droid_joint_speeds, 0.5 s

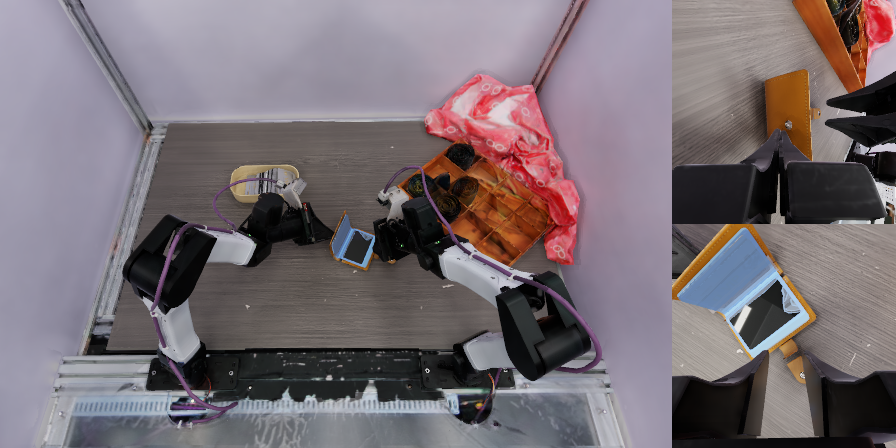R joints 24 79 36 -2 -13 3, 290 -131 60, 54 49 -68, 51 -83 -20, 37. L joints -30 108 44 36 28 -42, 329 -2 55, 44 -80 -41, -32 -57 76, 0. Camera -158 -29 966, 49 1 -87, -1 -100 -2

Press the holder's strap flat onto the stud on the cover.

[-0.28, -0.07, -0.07, -0.17, -0.47, -0.70, 0.58, -0.17, 0.04, 0.01, 0.07, -0.17, -0.10, 1.00]
